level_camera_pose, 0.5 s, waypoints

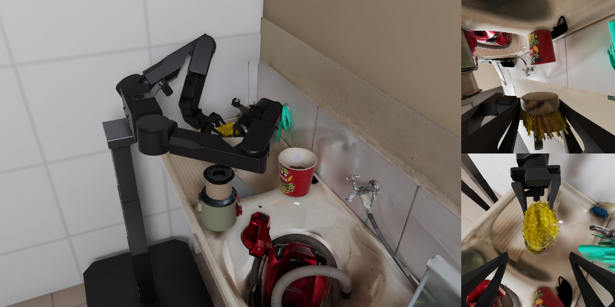R 46 874 1466, -44 79 43, 54 -15 83, 99. L -29 924 1522, 86 22 -46, 50 -16 85, 53. Camera 1393, 0 56 83, 100 0 0
R512719617456579543554485583099 L493731631586522454550484585053

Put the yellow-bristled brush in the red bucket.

R505725622453577543551484585100 L493731631586522454550484585013
